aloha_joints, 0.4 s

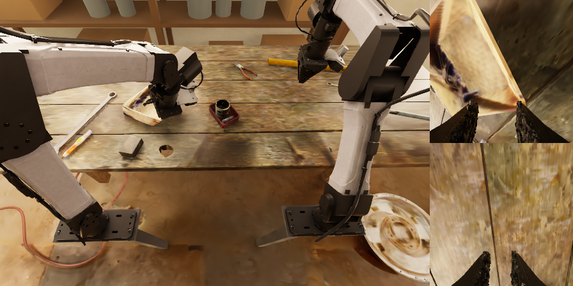R joints -2 132 132 -91 0 93, 440 -321 138, 0 0 -100, -100 10 0, 18. L joints -38 103 77 -54 -30 27, 336 153 104, 42 30 -86, -78 -36 -51, 32. Camera -89 0 555, 54 -2 -84, -2 -100 1
[-0.667, 1.801, 1.337, -0.947, -0.521, 0.478, 0.34, -0.036, 2.298, 2.312, -1.581, 0.004, 1.631, 0.19]

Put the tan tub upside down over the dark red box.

[-0.770, 1.940, 1.449, -0.989, -0.707, 0.011, 0.35, -0.036, 2.298, 2.312, -1.581, 0.004, 1.631, 0.19]
